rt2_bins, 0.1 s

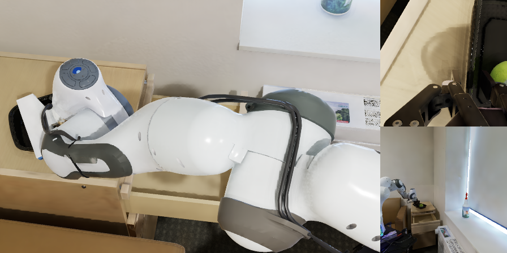R 792 300 30, 37 8 -93, 91 -22 34, 34. Camera 80 453 978, 48 -35 -80, -59 -81 0

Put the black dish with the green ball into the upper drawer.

0 128 128 128 128 128 128 158
